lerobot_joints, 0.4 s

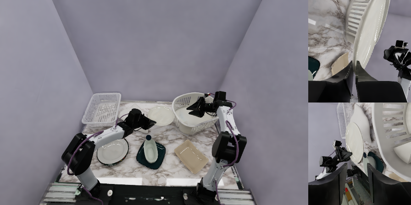R joints -15 109 104 -51 -58 25, 438 -260 274, 49 75 -44, -4 -49 -87, 44. L joints -34 97 65 4 9 -87, 383 -19 197, 64 -60 -48, 35 -32 88, 7. Camera -127 -23 902, 71 1 -71, 3 -100 2
{"right_j1.pos": -14.5, "right_j2.pos": 109.1, "right_j3.pos": 104.0, "right_j4.pos": -51.0, "right_j5.pos": -57.9, "right_j6.pos": 24.6, "right_grip.pos": 50, "left_j1.pos": -34.1, "left_j2.pos": 97.4, "left_j3.pos": 64.6, "left_j4.pos": 4.4, "left_j5.pos": 8.5, "left_j6.pos": -86.6, "left_grip.pos": 7}

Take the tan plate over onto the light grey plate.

{"right_j1.pos": -15.9, "right_j2.pos": 109.4, "right_j3.pos": 106.7, "right_j4.pos": -58.0, "right_j5.pos": -59.5, "right_j6.pos": 20.1, "right_grip.pos": 51, "left_j1.pos": -28.7, "left_j2.pos": 83.9, "left_j3.pos": 49.0, "left_j4.pos": 13.3, "left_j5.pos": 15.2, "left_j6.pos": -84.6, "left_grip.pos": 0}
